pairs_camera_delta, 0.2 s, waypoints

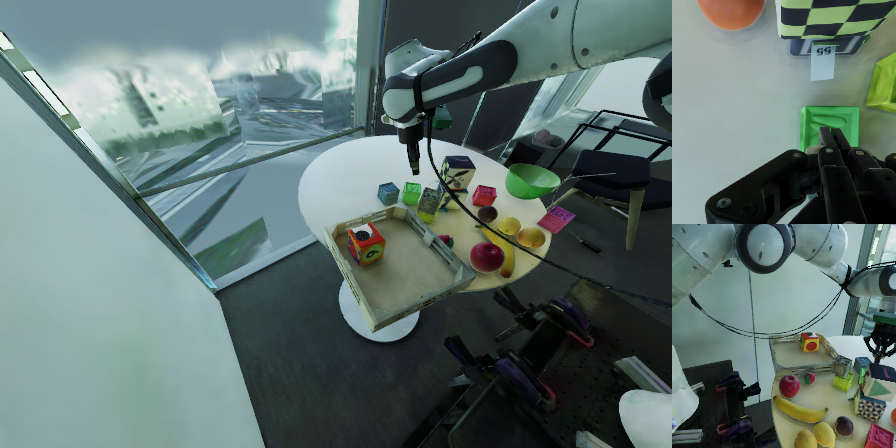R 270 -179 727, 34 70 63, -21 71 -67, 2. Camera 516, -1 -69 -72

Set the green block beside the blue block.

position x=-18 y=+2 z=-4 rotation rx=+0.0 ry=+0.4 rz=+0.4 grip=+41
